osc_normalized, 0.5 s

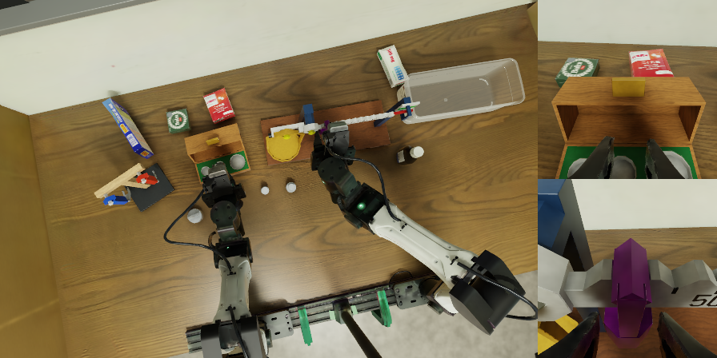R 481 -42 160, 89 -7 -46, -8 -100 1, 37. L 458 247 120, 93 6 -37, 6 -100 0, 17. Camera 330 135 935, 9 -1 -100, -22 -97 -1

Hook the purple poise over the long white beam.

[-0.214, -0.001, 0.009, 0.001, 0.000, 0.002, 0.21, 0.000, 0.000, 0.000, 0.000, 0.000, 0.000, 0.64]
